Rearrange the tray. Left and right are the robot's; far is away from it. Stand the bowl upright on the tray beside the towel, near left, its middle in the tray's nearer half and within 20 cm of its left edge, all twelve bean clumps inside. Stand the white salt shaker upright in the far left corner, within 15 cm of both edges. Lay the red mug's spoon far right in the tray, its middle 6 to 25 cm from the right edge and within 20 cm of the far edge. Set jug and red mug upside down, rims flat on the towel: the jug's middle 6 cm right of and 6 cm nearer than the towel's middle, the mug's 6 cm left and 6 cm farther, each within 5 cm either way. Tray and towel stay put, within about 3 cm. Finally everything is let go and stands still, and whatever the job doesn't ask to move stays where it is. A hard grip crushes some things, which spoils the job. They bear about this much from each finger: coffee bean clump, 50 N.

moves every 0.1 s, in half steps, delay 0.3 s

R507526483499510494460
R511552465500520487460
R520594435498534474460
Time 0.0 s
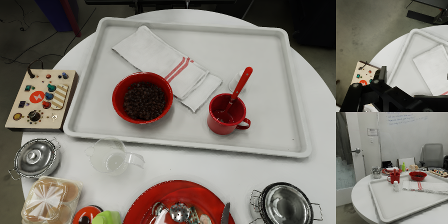C563 R445546386483597516595512531084e493461486

R520624410496546466463
R517642391494552463472
R514648382494556463481
R512648376492556463491
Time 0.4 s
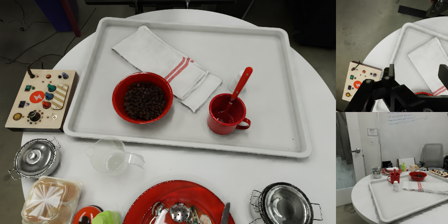C563 R449556381496599516598501518054e492462479

R512644376490556464500
R512642376486556465500
R512640376484554465500
R512642378480552466500
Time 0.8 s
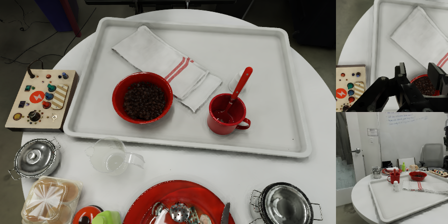C563 R454579365521597508598480491036e488466459

R514642377478548467500
R511630388478542471500
R510618400479536477500
R506584422484524486500
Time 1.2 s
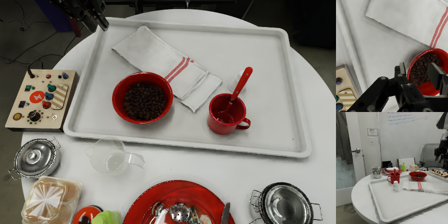C563 R459601350538592491586461467036e484475442

R505556441488514490500
R500524457491506496500
R494504467492504497500
R490494473493502499500
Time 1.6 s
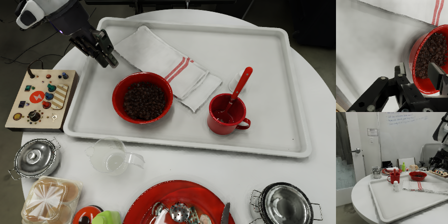C563 R462618340544587479576451458036e481484432

R489492479495502498500
R491496482
R492496484
R493500488
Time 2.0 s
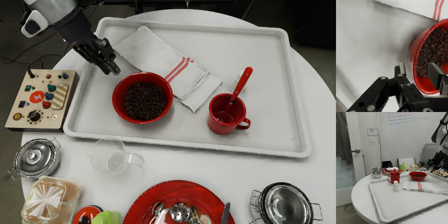C563 R462619338544587477575450457036e480486430

R495502491
R499504494
R501502497
hold
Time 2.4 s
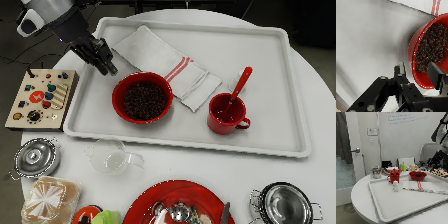C563 R461618336545586475575449458036e479486430

hold
hold
hold
R514522493
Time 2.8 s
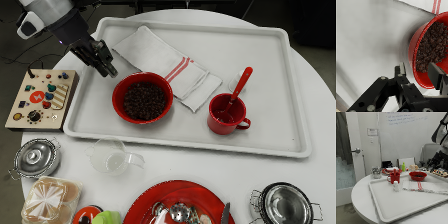C563 R461619336545586475575448458036e479487429

R527546483
R534562480
R535572477
R526560482
R517542484
R507522487
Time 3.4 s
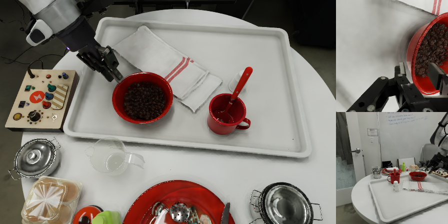C563 R466625334546585475574448458036e479490426

R500508491
R499502494
R500500496
R499502498499500503464
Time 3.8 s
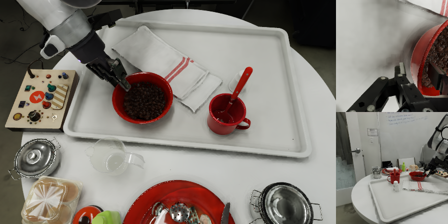C563 R468630332546585475574448458036e479494423

R499502498499500503464
R500504500499500503466
R500504500501500502475
R501504502501500502485
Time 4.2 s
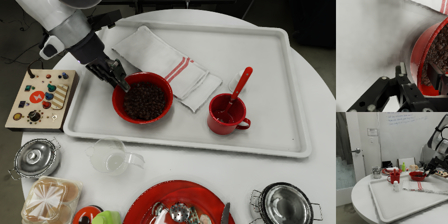C563 R468630332546585475574448458024e479494423

R499504503501500502493
R500478504501500502493
R500452504501500502493
R519436540502494499493
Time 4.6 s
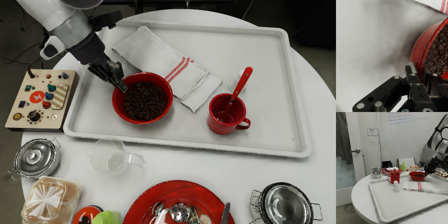C563 R468630332545585475575448458007e479494423

R539422574502488499493
R565430615502480499493
R586440645504474498493
R607452651504470498493
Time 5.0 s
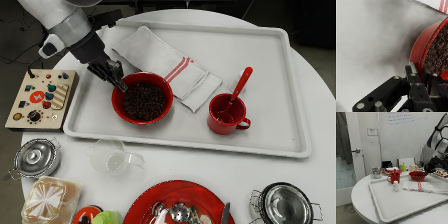C563 R469628332545586475576449460007e481491425

R621460648502466499493
R635464632500466500493
R641464618500466500493
R645464602498466501493
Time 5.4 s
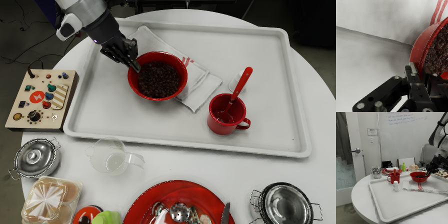C563 R482624349548586482580448469007e485483432

R644466593497466499493
R646466579497468499493
R645468568497470499493
R647470547496470500493
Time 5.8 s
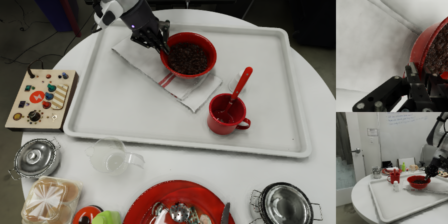C563 R503624363551586492584449483007e491477438

R648472528496472500493
R642484511497474499493
R632496498500478500493
R590520491500488500493
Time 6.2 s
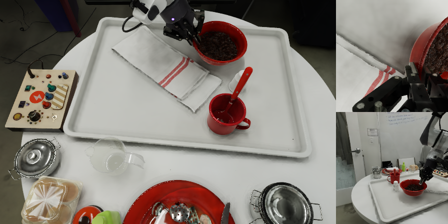C563 R527623369551586500586449498007e498475440

R552542486500494500493
R519546488
R503540489
R501520488
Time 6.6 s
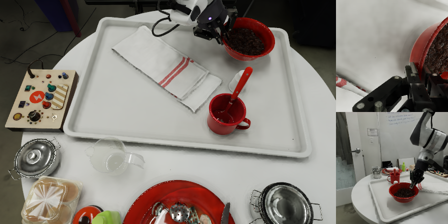C563 R544625370550586504586450508007e504477438

R501504488
R501498493
R501498493
R500498496501500497529
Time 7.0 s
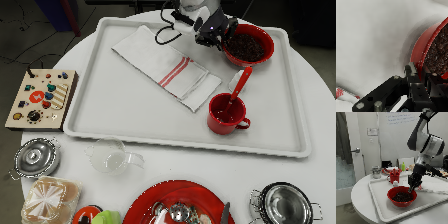C563 R544630370550586505586450507008e504480434

R500498496501500497528
R500498496501500497528
R501496497501500497519
R486468499501500497511
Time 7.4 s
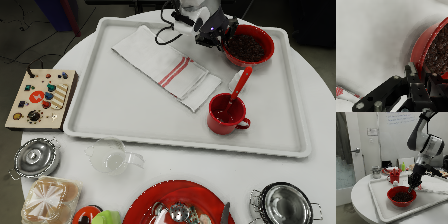C563 R544630369550586504586450507016e504480434

R470442498
R463394477504508507500
R461352455507518517500
R480336427512532527506
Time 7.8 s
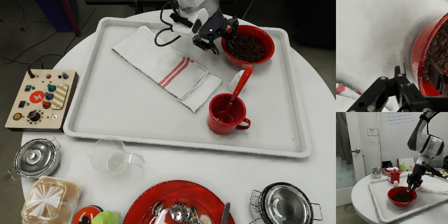C563 R543629367551586503586449507036e503479435

R502338410516542535506
R521362394523550540505
R529388383530554543500
R524422374533554541500
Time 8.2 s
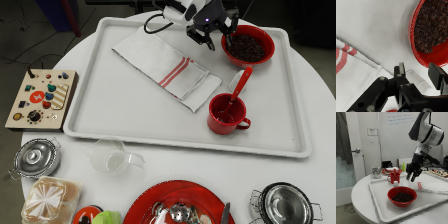C563 R537610355542591500591458494042e503475441

R516450367536554542500
R510492370536550538500
R509522375535544536500
R507542406527532529500
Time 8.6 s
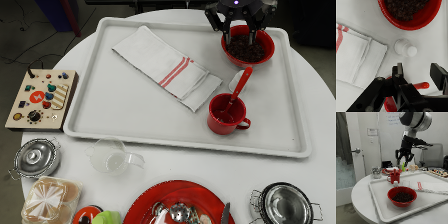C563 R542592338525597504591478466042e508476440

R508548435518522522500
R505532463511512517500
R503510485507506514500
R502490495504504512500
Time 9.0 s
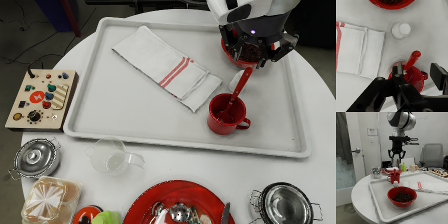C563 R543596323516598513585493448042e512488427

R500480500504502512500
R500480504503502510500
R501484506503502510500
R503488505502502508500
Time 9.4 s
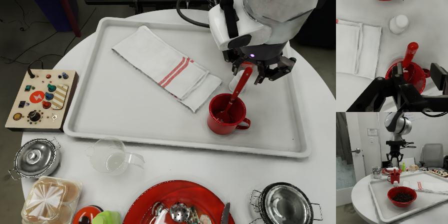C563 R543599321515598515584495446042e514494423

R501494506503502505500
R499498503
R496500502
R496502500
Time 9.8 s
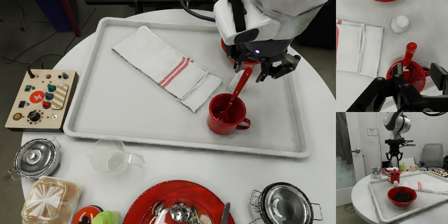C563 R544597321511598516584500446042e515494423

hold
hold
hold
hold
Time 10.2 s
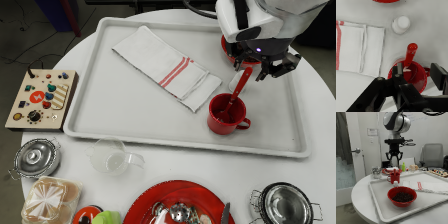C563 R543597321510598516584500445042e516494423

R504532507497502499500
R507562512496506500500
R507582514496506500500
R513592516495504498500
R514574513
R514550509496502497500
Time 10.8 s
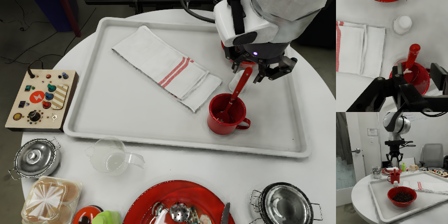C563 R543603322510598516583501444042e516495422

R512524505495502496500
R510506502494504497500
R509500500494504497500
R510498502494504497500
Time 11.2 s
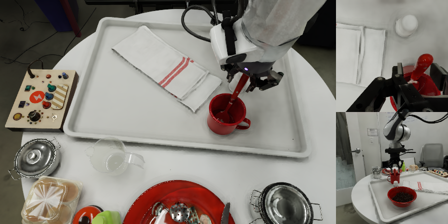C563 R543613324509598517583502444042e517498420

R510500502495502496460
R508500503495502496460
R507500505495502496460
R506498506498502496470
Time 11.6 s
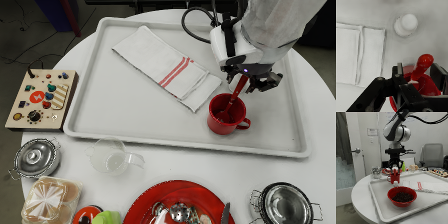C563 R543613324509598516583502444040e517498420

R504494507499500498478
R501494506499500498484
R506462511500500500484
R507432514500498500484
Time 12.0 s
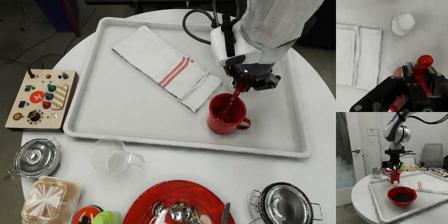C563 R544614324510598514582500443016e517497421

R514376522
R515334533
R464340539490508512490
R408366540478518523490
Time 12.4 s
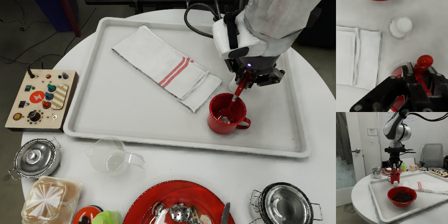C563 R546607324511599512582498443016e517492425

R345444541466526538490
R314510537458530545490
R307566537457530547490
R314594537457528547490
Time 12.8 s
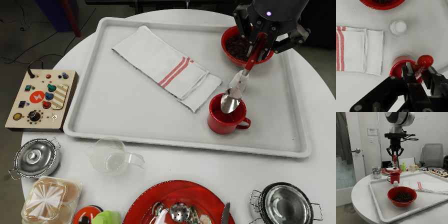C563 R539585326505600502578497438016e514481435

R326606531459528547490
R336606523459526547490
R345612512463526546490
R351622500466524547490
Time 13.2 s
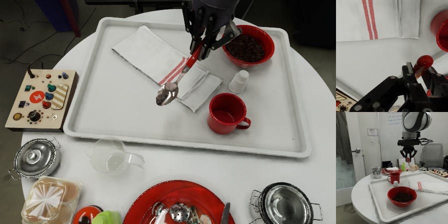C563 R508596331478596480567500426016e513475443

R367636484471520544490
R380646473474516545490
R416632461481508537490
R447612451486500530490
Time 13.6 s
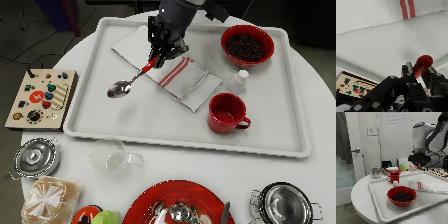C563 R485614338457585471554499416016e522482438

R474576442490494523490
R484546440491492518490
R490518442493492513490
R493504447494494510490
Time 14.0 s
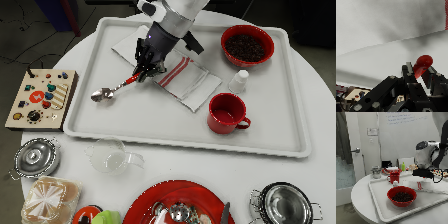C563 R476633341446578470549500413016e537499429

R493496452496494509490
R494496458496494509490
R493498461497494508526
R494498463497494508526
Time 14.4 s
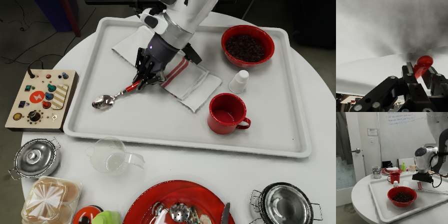C563 R476636338444577468549500413016e540506427

R496500466497494508526
R496500475498496505518
R519480497501498502510
R541458517
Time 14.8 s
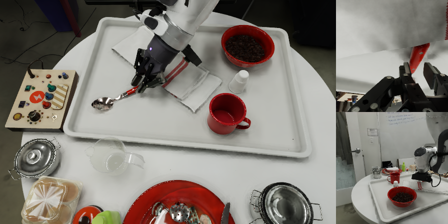C563 R475635335444575466551499414032e541507426

R596436528510492488500
R643422540518488475500
R681420547531482461522
R698420549539478450522
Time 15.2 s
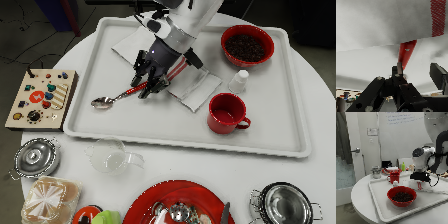C563 R479633332444574463553499416042e540505427

R701418546544474445520
R694412538544472447511
R689414532545468452500
R690422526545468453500
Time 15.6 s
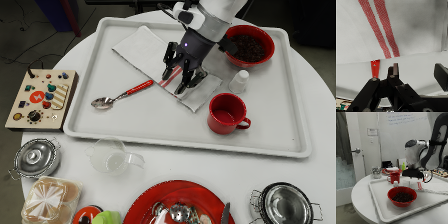C563 R509628335462588471561500421061e531492432

R673440524542470460500
R655454520539472466500
R608478515529478478500
R568498509521484484500
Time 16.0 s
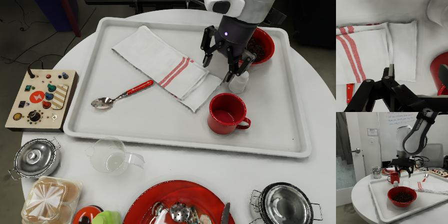C563 R538617337489599488571499429064e519483434

R533508507514488493500
R514508506509492495500
R508498507507494496500
R508490507507494496500
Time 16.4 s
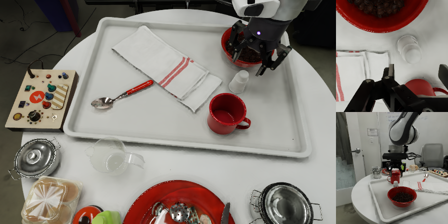C563 R551616338499600497576499435064e517484432

R509486509505494497500
R507484510505496497500
R506486511505496497500
R503488510
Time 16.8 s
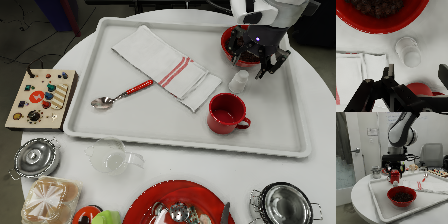C563 R551617338499600498577500436064e517486431

R499490507
R498492505
R498494505
R498496505
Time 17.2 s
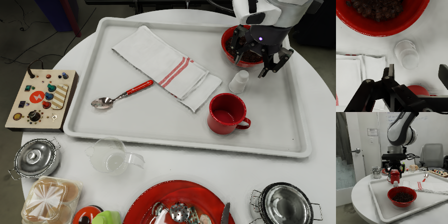C563 R552616339500600500578500437064e517485431

R498498505
R498500505
R498502505
R498502505
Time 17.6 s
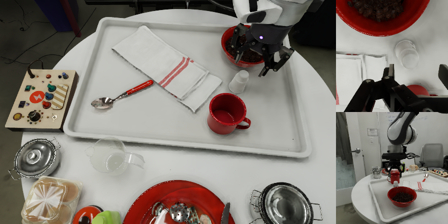C563 R552615339500600500578500437064e517485431

R498502505
R497500504
hold
hold
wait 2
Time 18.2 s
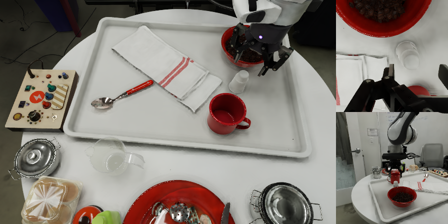C563 R552616339500600501578500437064e517485431

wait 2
R497534499
R496566502
R497588499
R498604492
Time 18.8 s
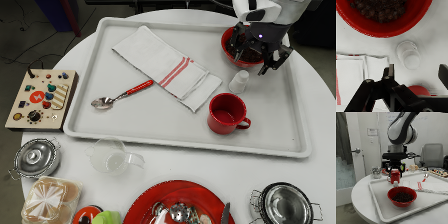C563 R552616340500600501578501437064e517485431

R500590487
R502568483
R503542480
R506522477
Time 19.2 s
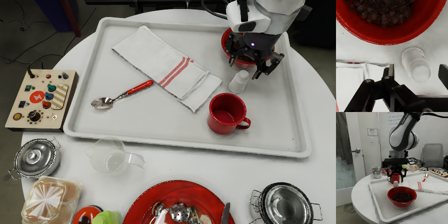C563 R551626342500600502578501437064e517488428

R508512476
R508512476
R506512477496500500460
R506514477496500500460
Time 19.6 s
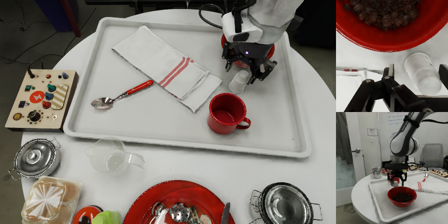C563 R551630343500600502578501437064e518491426

R506514481498500501460
R504514486498500501460
R504512491498500501460
R503510496500500500462
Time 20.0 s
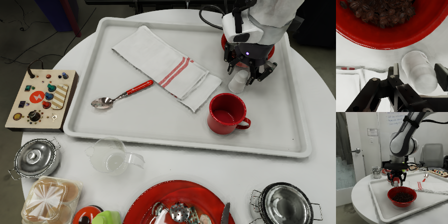C563 R551631341501600501577500437043e518491426

R501480493501500502462
R500450487501502502462
R533438451501528502490
R566432424503556501490
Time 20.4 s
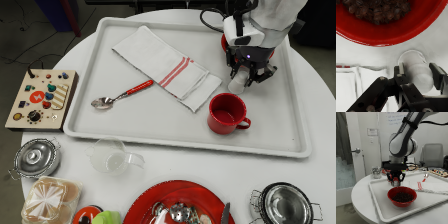C563 R552631339501600500577499437037e519492425

R601446404504578500490
R620468394505588502490
R617502395505586502490
R606524397505580502490
